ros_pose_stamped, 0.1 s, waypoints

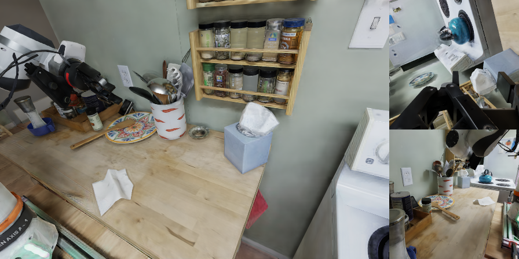R 352 -86 299, 0 -96 -28, 35 26 -90, 53. Camera 34 -547 513, 69 44 -58, 48 -87 -8
pose: {position: {x: 0.3516, y: -0.0859, z: 0.2990}, orientation: {x: 0.145, y: 0.787, z: -0.590, w: 0.106}}
gripper: {position: 0.0527}

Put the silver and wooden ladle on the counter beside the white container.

pose: {position: {x: 0.3675, y: -0.0958, z: 0.2964}, orientation: {x: 0.128, y: 0.721, z: -0.654, w: 0.191}}
gripper: {position: 0.0466}
